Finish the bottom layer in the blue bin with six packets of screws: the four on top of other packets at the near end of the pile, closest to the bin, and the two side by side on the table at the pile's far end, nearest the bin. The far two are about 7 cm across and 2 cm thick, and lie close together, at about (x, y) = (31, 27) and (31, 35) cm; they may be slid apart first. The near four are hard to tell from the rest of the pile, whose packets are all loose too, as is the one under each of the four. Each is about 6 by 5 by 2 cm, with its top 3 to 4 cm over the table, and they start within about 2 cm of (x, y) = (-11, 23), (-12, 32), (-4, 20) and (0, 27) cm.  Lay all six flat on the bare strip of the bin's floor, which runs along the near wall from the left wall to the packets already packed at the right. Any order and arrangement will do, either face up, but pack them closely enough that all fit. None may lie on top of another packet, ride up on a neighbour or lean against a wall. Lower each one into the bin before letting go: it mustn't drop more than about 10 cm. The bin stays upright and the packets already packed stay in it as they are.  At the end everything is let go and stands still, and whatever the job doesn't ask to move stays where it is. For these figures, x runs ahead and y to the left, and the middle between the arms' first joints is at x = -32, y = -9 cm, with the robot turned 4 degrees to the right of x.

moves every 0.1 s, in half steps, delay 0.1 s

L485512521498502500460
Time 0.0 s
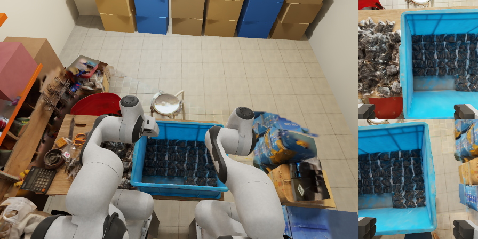C558 R563732355498600500599502485078e550647241 L457733366499600499600501492079e447646252

L473524540494504500460
L449546576490508501460
L430568607484512501460
L412588639476514502481
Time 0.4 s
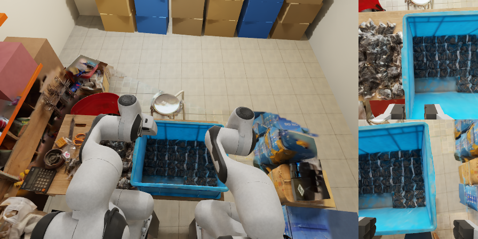C558 R563732355498600500599502485078e550647241 L452734371500600500599500490000e447644261

L401604658472516504500
L396614672470516506500
L396618676470516506500
L396618676472518506500
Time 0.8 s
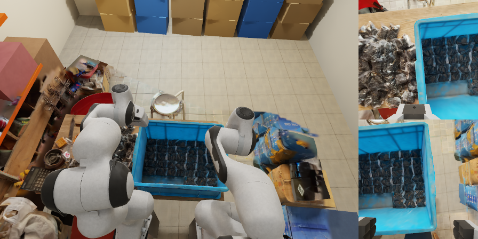C558 R563732355498600500599502485078e550647241 L438746391499599489599499484000e447641290

L396614674472518506500
L398614668475518508500
L399612662475518508500
L409628649475518508500
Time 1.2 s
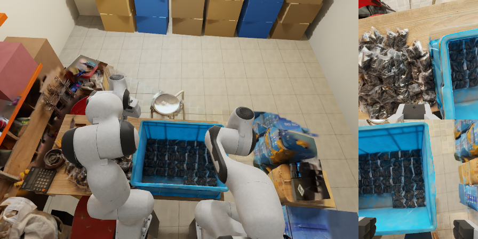C558 R563732355498600500599502485078e550647241 L424761413495598479597500476000e445650323

L416642638474518506500
L434668615478516506500
L447686596480514505500
L469700568482512505500
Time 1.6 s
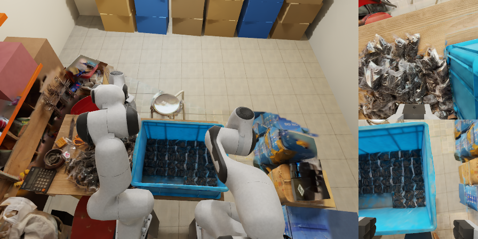C558 R563732355498600500599502485078e550647241 L413782430491595471595499470000e442668346

L484706549486510505500
L495702536490508505500
L500696530492508503500
L500668526494506502500
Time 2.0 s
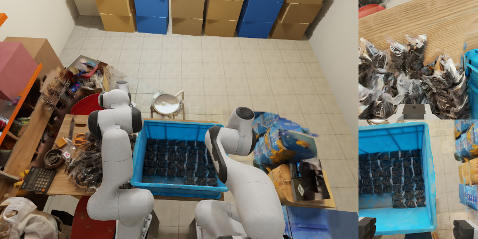C558 R563732355498600500599502485078e550647241 L412811434489593464594498467000e441689360

L498646524496506502500
L496606524
L496576522
L495544518
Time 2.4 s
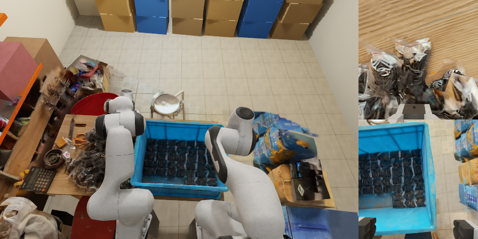C558 R563732355498600500599502485078e550647241 L413829435488592462594498465000e440704365

L495522516
L495512512
L497508508
L496510504
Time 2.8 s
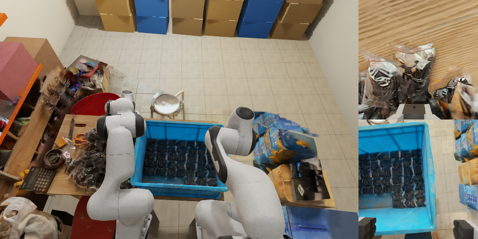C558 R563732355498600500599502485078e550647241 L413831436488592463594498465000e440707366

L498512502
L498512502
L500510502
L500506502
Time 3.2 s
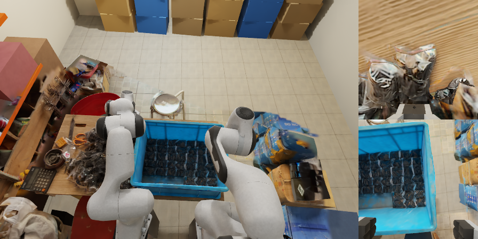C558 R563732355498600500599502485078e550647241 L412832437487592463593498464000e439708366

hold
hold
hold
hold
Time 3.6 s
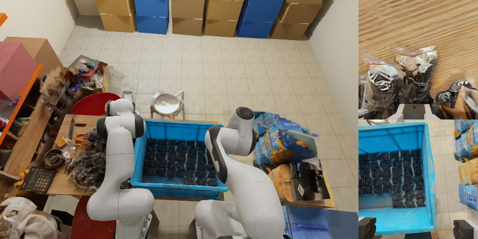C558 R563732355498600500599502485078e550647241 L412833437487592463593499464000e439709366

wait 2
L502520502506498500500
L502544506512498497500
L505558508514498495500
L504566504514498493500
L502560502510496495500
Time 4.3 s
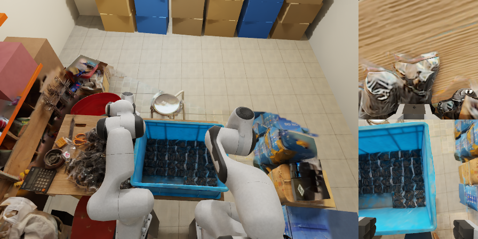C558 R563732355498600500599502485078e550647241 L413838438488594468594500465000e439712366

L500550502508496495500
L500542506506498498500
L502538506
L503526508
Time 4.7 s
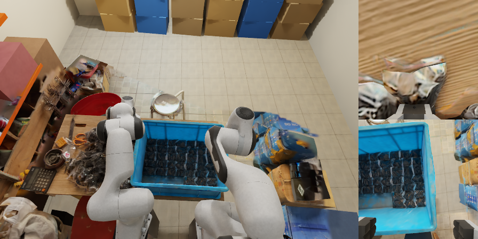C558 R563732355498600500599502485078e550647241 L413844437489594469594500465000e438716366

L503522508
L502522506
L502520506
L513522513
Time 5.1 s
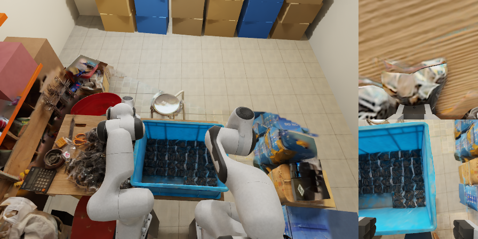C558 R563732355498600500599502485078e550647241 L413844437489595469594500465000e438717366

L524522524
L532522532
L541524535
L543524535
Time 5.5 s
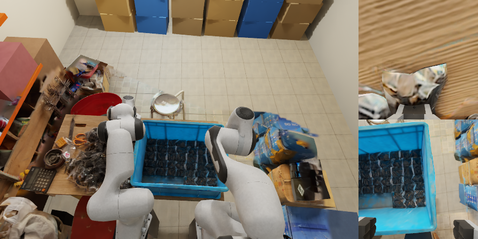C558 R563732355498600500599502485078e550647241 L415845440489595471594500465000e438719366

L545524535
L536524525
L525524516
L513506509
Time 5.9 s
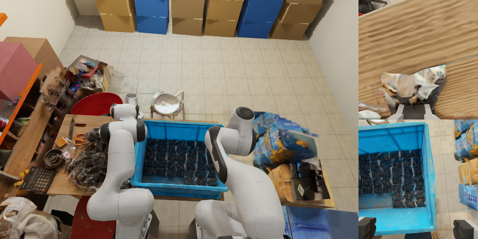C558 R563732355498600500599502485078e550647241 L419845445489595471594500465000e440722367

L505488508
L500460506498498498500
L498436506496498498500
L498424502494498498500
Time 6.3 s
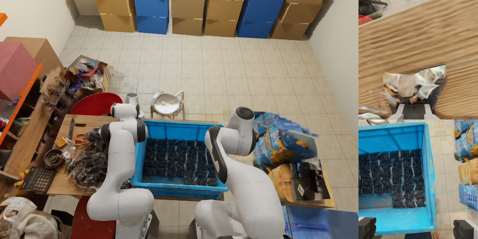C558 R563732355498600500599502485078e550647241 L419843446489595471594500465000e440722367

L496420498492498501500
L498438494494500500500
L499460488
L501478484
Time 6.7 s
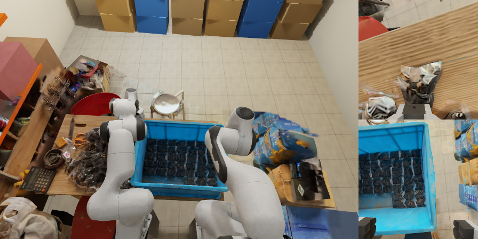C558 R563732355498600500599502485078e550647241 L418835448489595469594500466000e440719367

L503488480
L503488480
L501486484
L501486486
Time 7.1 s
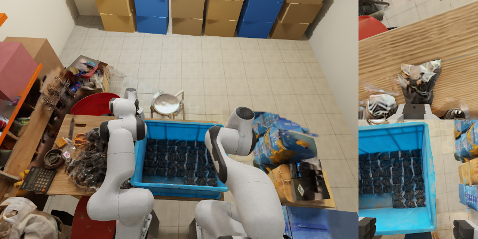C558 R563732355498600500599502485078e550647241 L418835447489594468594500466000e440717367

L503488490
L503492492
L504498496
L502504498
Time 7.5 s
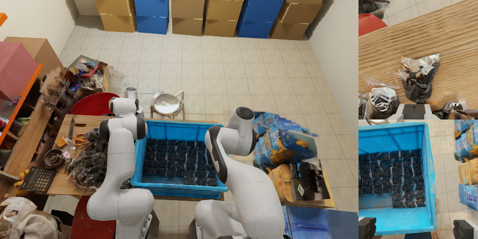C558 R563732355498600500599502485078e550647241 L418832446488594467594501466000e441715366

L502506500
L500506504
L500506506
L500504506
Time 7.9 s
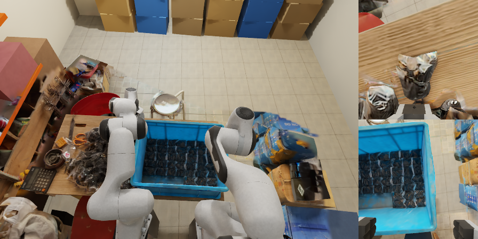C558 R563732355498600500599502485078e550647241 L418832445488594467594499466000e441714366

L498504506
L498504504
L498504504
L498504502
L500504502
L500504502
L498504502
L500504502
L500504502
L498504502
L502516500494500500540
L504526498488500503540
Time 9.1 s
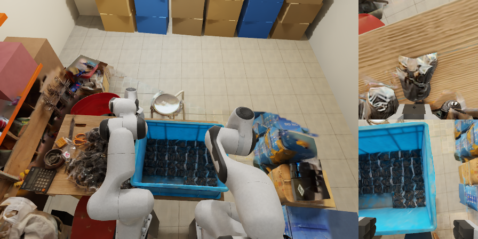C558 R563732355498600500599502485078e550647241 L418833445488594468594500465007e441716367

L504542500488500503540
L502554506492500503540
L503558508496500502533
L500556506496498502521
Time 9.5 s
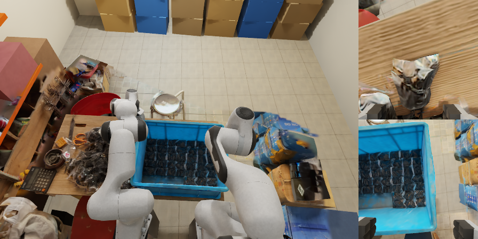C558 R563732355498600500599502485078e550647241 L419839445488593464594499465074e441722367

L500544504
L498532504
L496522502
L496516500
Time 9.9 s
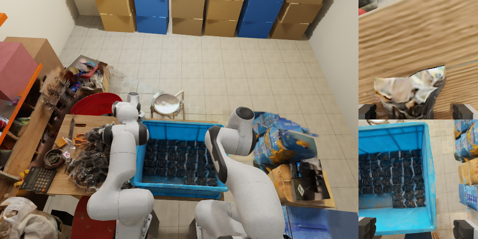C558 R563732355498600500599502485078e550647241 L419847445488592464593499465076e441730366

L496506498
L496500498
L496496500
L496496500
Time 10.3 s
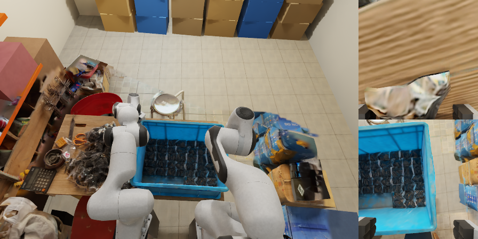C558 R563732355498600500599502485078e550647241 L419848445488592464593499464076e441733366

L496496498
L496496498
L496496498
hold
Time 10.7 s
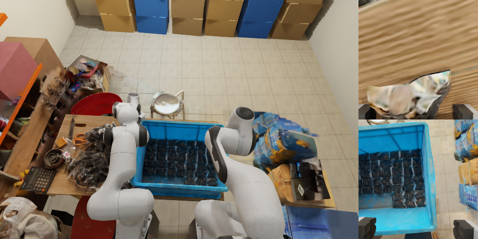C558 R563732355498600500599502485078e550647241 L419848445488592463594498465076e441733366

hold
hold
hold
hold
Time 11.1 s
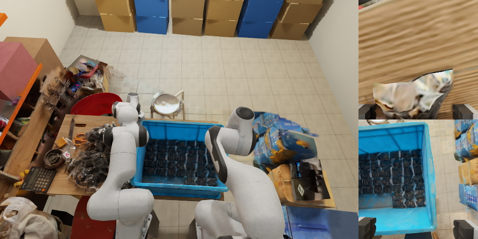C558 R563732355498600500599502485078e550647241 L419847445488592463594499466076e440733366

L502500500500502500494
L502500500500502500494
L502500500500502500489
L502500500500502500489
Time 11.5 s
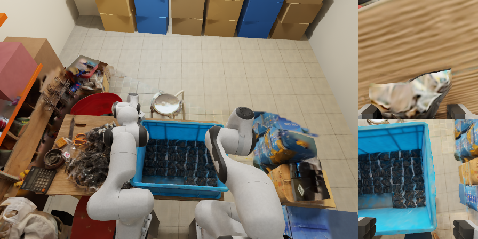C558 R563732355498600500599502485078e550647241 L419848445488592463594499466067e440733366

L502500500500502500489
L502500500500502500489
L502498500500502500494
L502498500500502500494
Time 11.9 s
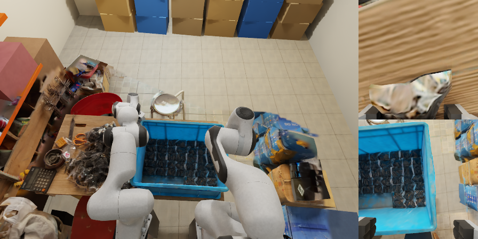C558 R563732355498600500599502485078e550647241 L419848445488592463594499466058e440733366

L502500500500502500494
L500498500500502500504
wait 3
L500466502
L500434506
L498380504500500502500
L496332498
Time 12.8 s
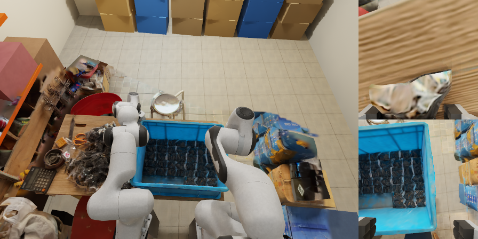C558 R563732355498600500599502485078e550647241 L419844447488592464594499466058e441728366

L493294486496496502500
L490272473494496502500
L489266459492496503500
L489270453492496503500
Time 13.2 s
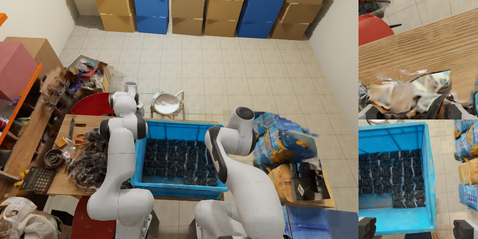C558 R563732355498600500599502485078e550647241 L418816450488593464595500468058e441708365

L498282438492496503500
L507292427492496503500
L538326391492494505500
L564354361492492505500
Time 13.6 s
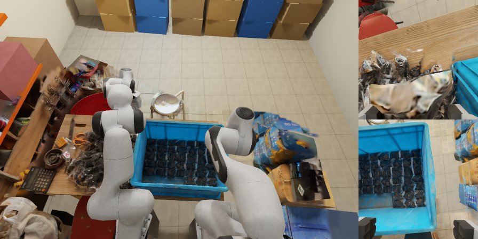C558 R563732355498600500599502485078e550647241 L419785445489592462595499470058e443685358

L592406329492492507500
L608442306492490507500
L616470297494490506500
L616484297496490506500
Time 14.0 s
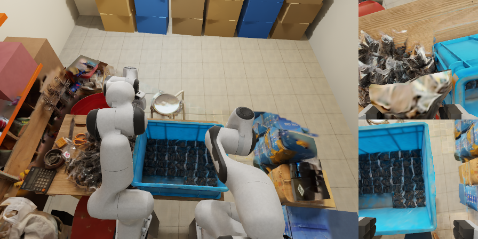C558 R563732355498600500599502485078e550647241 L434774424490590458596498473058e448665345

L614486299498490506500
L614484303500488506500
L612480307500488504500
L615480311502488504500
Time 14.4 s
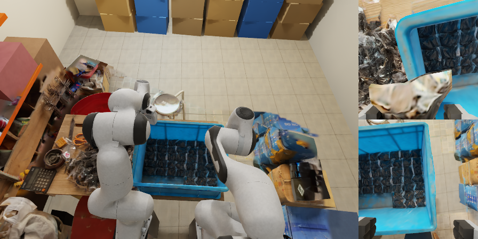C558 R563732355498600500599502485078e550647241 L452775398488588454597501476058e453653330

L615480313502486502500
L615480315502486502500
L609500318502486502500
L603520322504486502500
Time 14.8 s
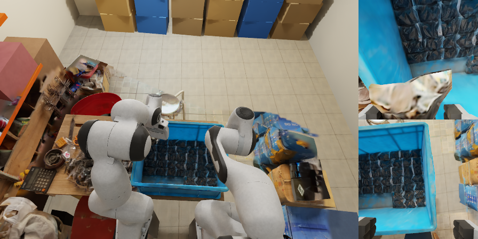C558 R563732355498600500599502485078e550647241 L470774373489587451598501479058e456646317

L581568340504486502500
L562608357502488502500
L530648392502488500500
L510676419498488500500
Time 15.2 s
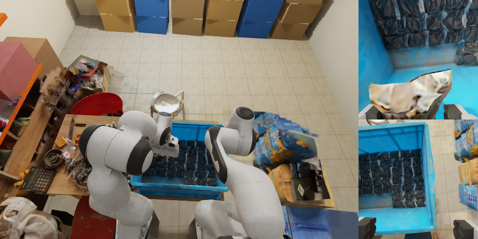C558 R563732355498600500599502485078e550647241 L481786351490588453598502482058e460646314

L500700440496488502500
L496714450494488502500
L499716454492490503500
L501712458492490503500
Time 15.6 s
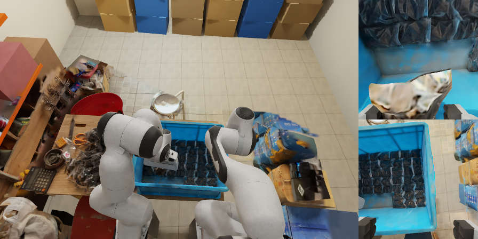C558 R563732355498600500599502485078e550647241 L479812343491588453599502485058e466658333

L506686471494492502500
L507660483496494502500
L508620493498494502500
L506586502
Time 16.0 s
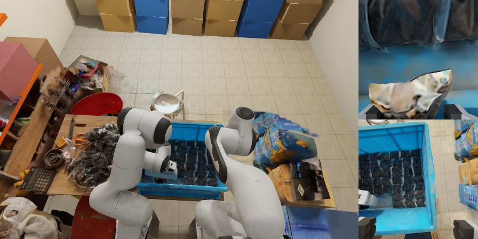C558 R563732355498600500599502485078e550647241 L479836337492586450599502486058e472678351

L504558504
L502540504
L500526504
L500518504
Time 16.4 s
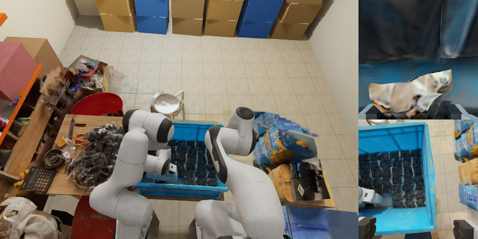C558 R563732355498600500599502485078e550647241 L480843337492586450599501487058e473686355

L500512504
L500510502
L498510502
L498510502
L500510500
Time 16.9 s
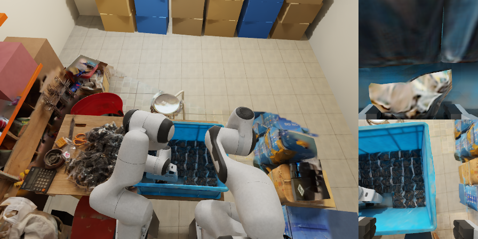C558 R563732355498600500599502485078e550647241 L480843338492586450599502488058e474687356

L500508500
L500506500
hold
hold
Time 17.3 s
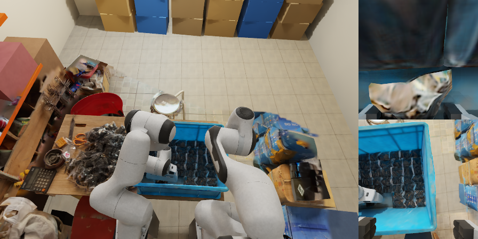C558 R563732355498600500599502485078e550647241 L480844338492587451599503488058e475688356

hold
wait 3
L500498500500500498514
L500498500500500498511
L500498500500500498508
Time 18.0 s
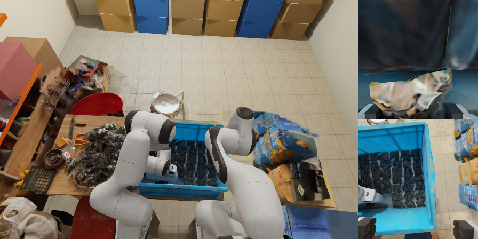C558 R563732355498600500599502485078e550647241 L480845338492587451599503488070e475689356

hold
hold
hold
hold
